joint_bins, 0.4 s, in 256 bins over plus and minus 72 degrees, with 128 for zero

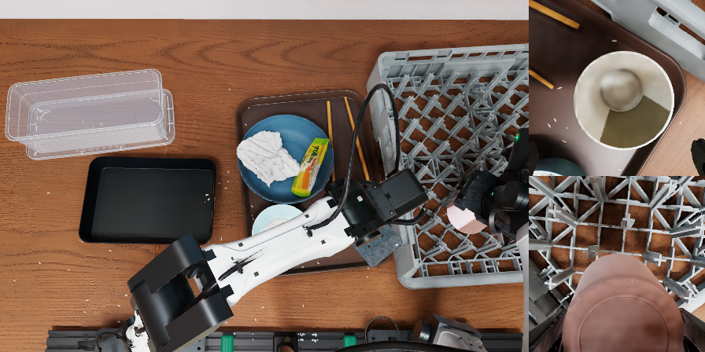R joints -15 69 58 -61 6 18, 236 -337 180, 26 -19 -95, -57 -82 0, 62. L joints -62 111 88 -50 -2 -9, 215 -136 130, 19 -25 -95, -80 -60 -1, 91. Camera 26 39 914, 34 0 -94, 0 -100 0

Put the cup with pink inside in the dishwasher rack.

128 128 126 130 128 129 59 128 129 128 130 129 128 255
